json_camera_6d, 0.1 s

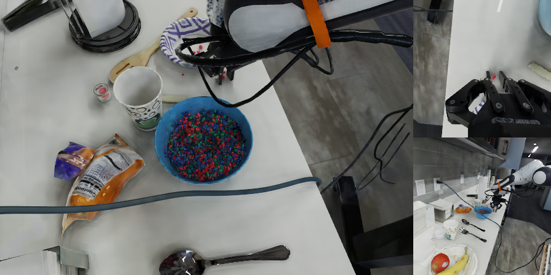R 41 -136 661, -1 46 89, -89 40 -22, 26. Camera 539, 1 -46 -89
{"arm": {"position": [0.041, -0.136, 0.661], "rotation": [0.457, 0.792, -0.405, -0.889, 0.402, -0.218], "gripper": 0.026}}

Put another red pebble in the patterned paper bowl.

{"arm": {"position": [0.041, -0.136, 0.661], "rotation": [0.457, 0.791, -0.406, -0.889, 0.402, -0.218], "gripper": 0.026}}
